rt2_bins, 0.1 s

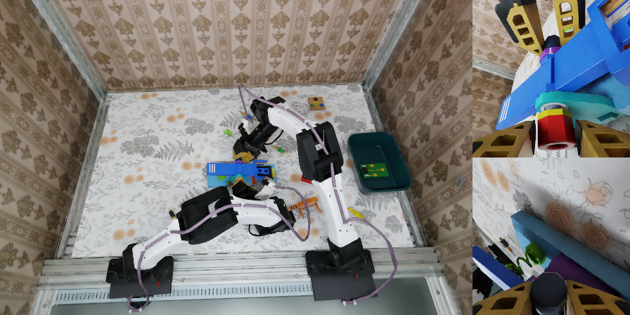R 358 -10 65, -35 66 -67, 0 -71 -70, 21. L 256 -13 64, 90 38 -22, 2 -54 -84, 30. Camera -138 -9 939, 49 1 -87, -3 -100 -2

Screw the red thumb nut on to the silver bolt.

0 128 128 128 128 128 128 204 128 128 128 128 128 128 126
